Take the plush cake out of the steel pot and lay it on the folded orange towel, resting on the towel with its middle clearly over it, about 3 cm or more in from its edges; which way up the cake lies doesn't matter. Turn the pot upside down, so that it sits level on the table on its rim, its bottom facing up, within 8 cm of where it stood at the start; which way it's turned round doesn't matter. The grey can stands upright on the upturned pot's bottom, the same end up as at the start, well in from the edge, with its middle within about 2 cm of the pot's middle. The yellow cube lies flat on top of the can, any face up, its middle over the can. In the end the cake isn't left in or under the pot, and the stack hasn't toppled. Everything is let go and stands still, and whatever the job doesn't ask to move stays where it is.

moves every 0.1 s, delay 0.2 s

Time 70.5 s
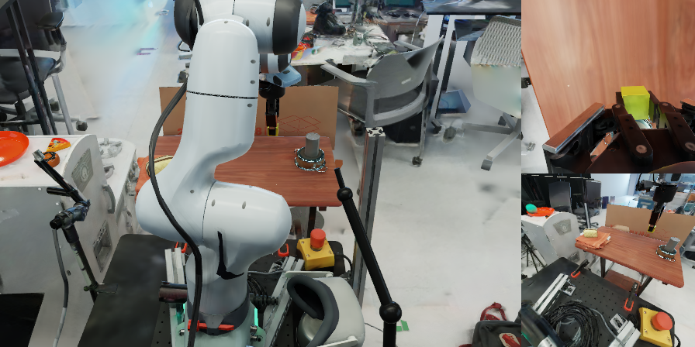C537 R515683543502600499509501600029e493565438

R533490500
R538490502
R529493502
R530497503
R528500504
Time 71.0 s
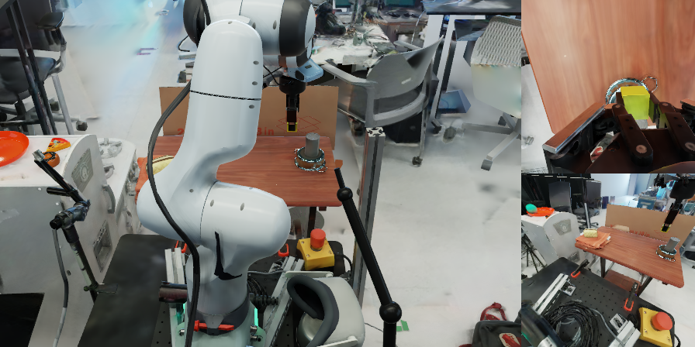C537 R529679543502600499509500600029e497565438

R528502505
R526502505
R519507505
R512511505
R507514505
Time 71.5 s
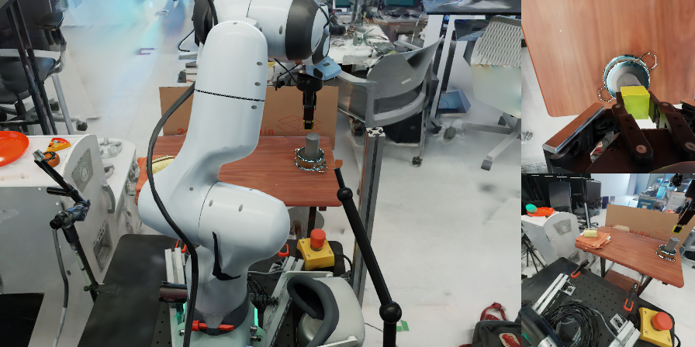C537 R540678543502600499509500600029e500567439

R505514505
R505512505
R504510505
R503509505
R502510505
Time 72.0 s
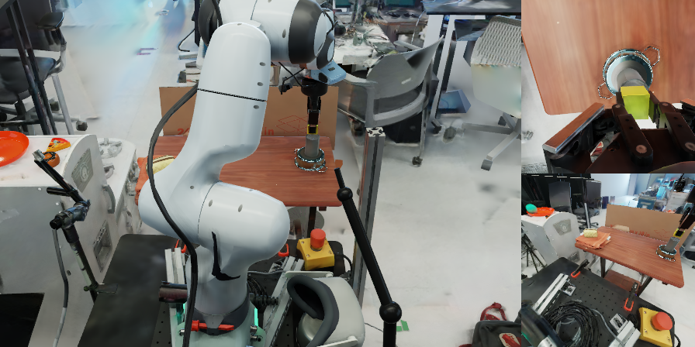C537 R542682542502600498509502600029e502569441

R502509506502499502490
R502508506503499502490
R502505506503499501490
R502504506503499501490
R502503506503499501490
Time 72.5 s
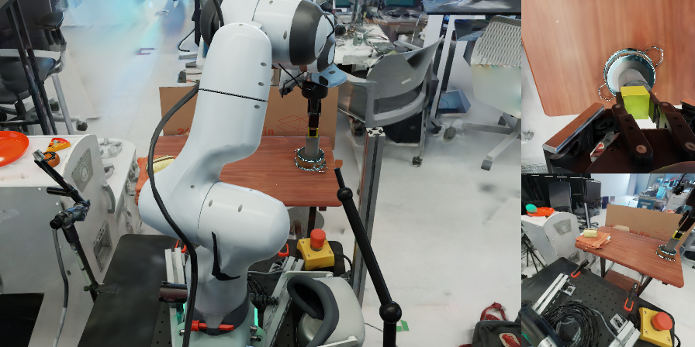C537 R542685542501600497509503600029e502570442

R502503506503499501490
R501503504
R501502502
hold
hold
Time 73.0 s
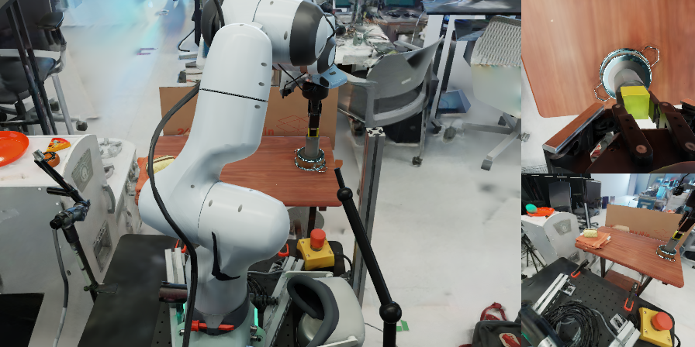C537 R542685544501600499508500600029e503570442

hold
hold
hold
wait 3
R499500499500500501540
R499500499500500501540
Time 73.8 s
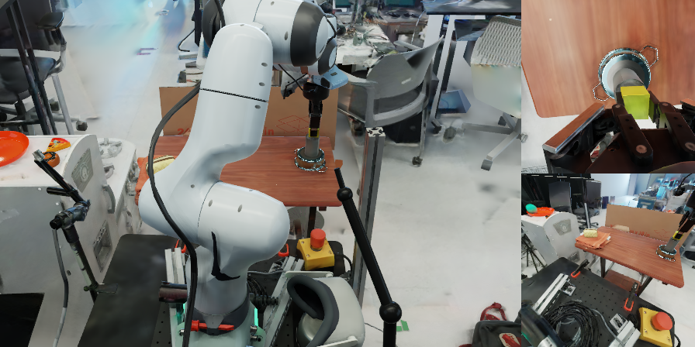C537 R542685544501600500508500600029e503571442

R499500499500500500540
R500500499499500500534
R500500499499500500526
R500500499499500500517
R500500499499500500509
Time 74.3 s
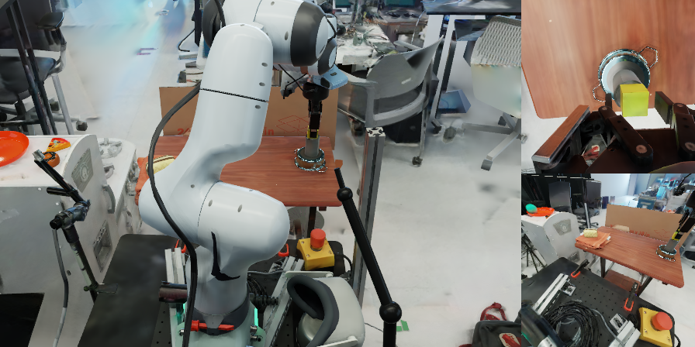C537 R542685544500600500508500600062e503571442

hold
hold
hold
hold
hold
hold
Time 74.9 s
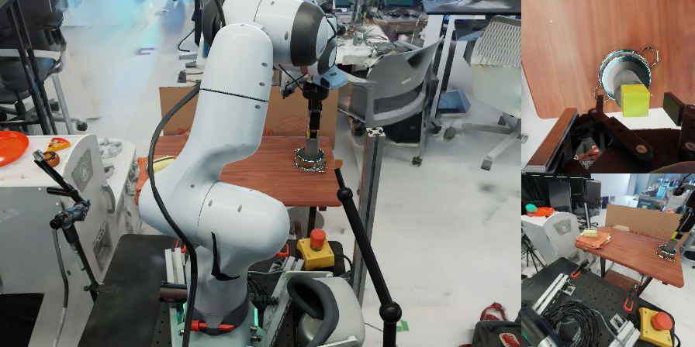C537 R542686544500600500508500600071e503570442

hold
R501479501
R501459501
R501441500
R500430499
R499447497
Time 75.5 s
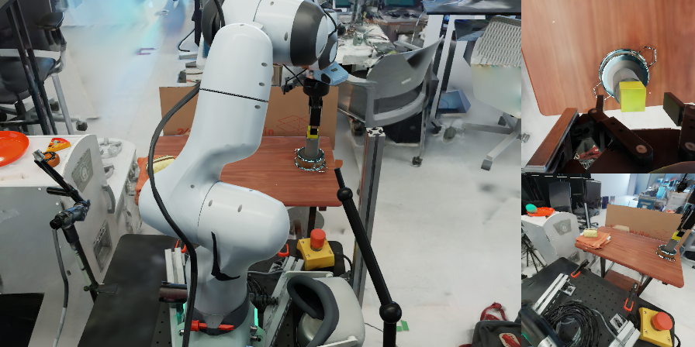C537 R542679545500600499508501600071e503569441

R499469496
R498489496
R499500496
R499502497
R499502497
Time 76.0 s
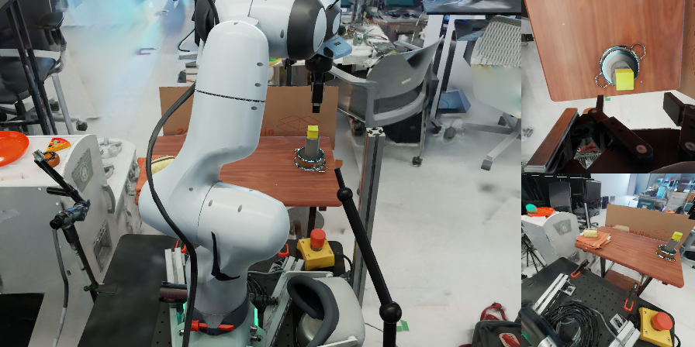C537 R542665545500600499508501600071e501566437

R499502498
hold
hold
hold
hold
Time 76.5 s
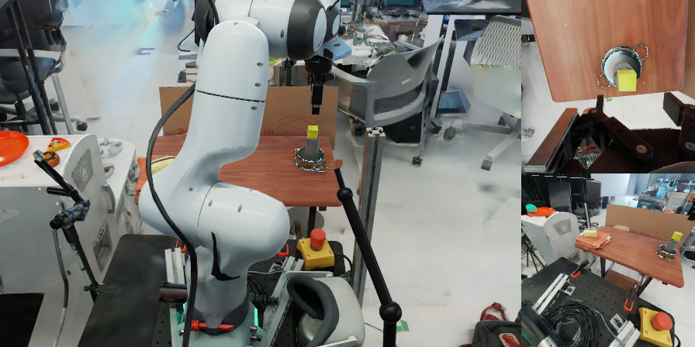C537 R542666544500600499508501600071e501566437

hold
hold
hold
hold
hold
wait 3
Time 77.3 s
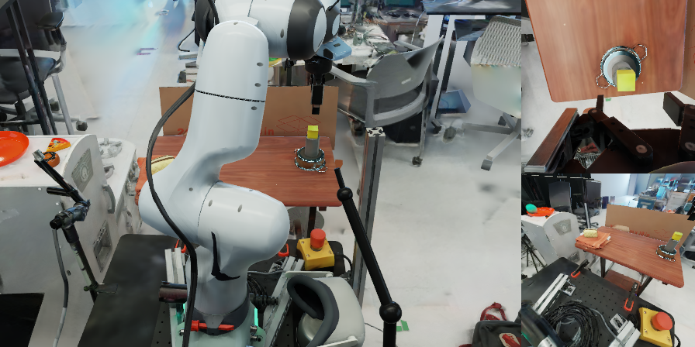C537 R542666544500600499508501600071e501565437

hold
hold
hold
hold
hold
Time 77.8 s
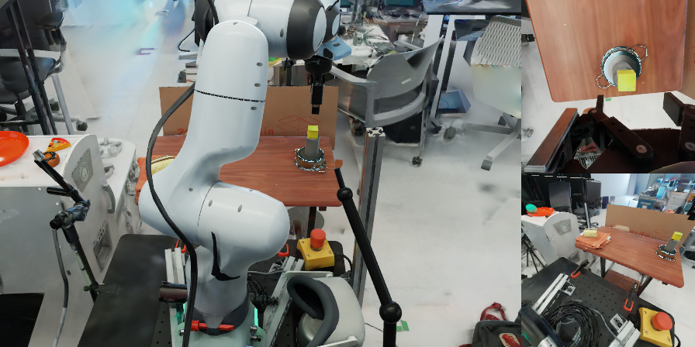C537 R542665544500600499508501600071e501565437

done
